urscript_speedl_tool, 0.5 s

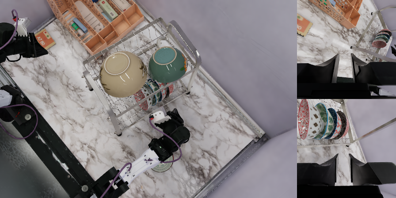R 95 1430 312, -5 35 93, 79 -56 25, 26. L -457 1351 563, 60 65 46, 80 -54 -28, 35. Camera 1592, 0 97 25, 100 0 0

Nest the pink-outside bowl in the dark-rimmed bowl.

speedl(in_tool([0.042, 0.023, 0.104, -0.03, 0.23, -0.33]), a=5) # right
rq_move(175) # right
speedl(in_tool([0.000, 0.000, 0.000, 0.00, 0.00, 0.00]), a=5) # left
rq_move(148) # left
